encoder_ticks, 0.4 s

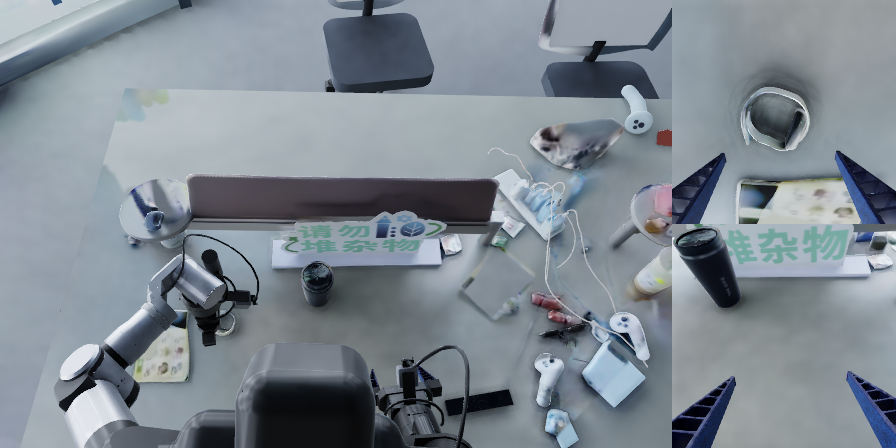R joints 47 -21 14 -143 -8 30 -87, 251 -213 132, 82 14 -55, 15 -99 -2, 103. L joints -43 44 -39 -83 52 87 133, 391 250 45, 1 0 -100, -98 -18 -1, 102. Camera -23 -46 1301, 49 -2 -87, 0 -100 2
2583,1807,2205,416,1958,2389,1054,103,1558,2546,1600,1100,2639,3034,3564,102

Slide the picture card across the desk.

2583,1807,2205,416,1958,2389,1054,103,1602,2594,1617,1071,2654,3015,3588,103
